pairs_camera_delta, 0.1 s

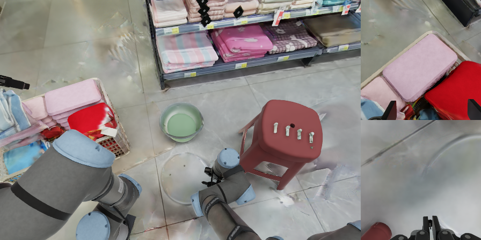R 177 289 973, 0 49 87, -95 -27 15, 8. L -606 -134 728, 14 3 99, 96 24 -14, 87. Camera 1171, 0 -49 -87

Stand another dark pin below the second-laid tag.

R: position x=+54 y=-21 z=-61 rotation rx=+0.1 ry=-0.1 rz=+0.0 grip=-8 | L: position x=+0 y=+0 z=+0 grip=+1
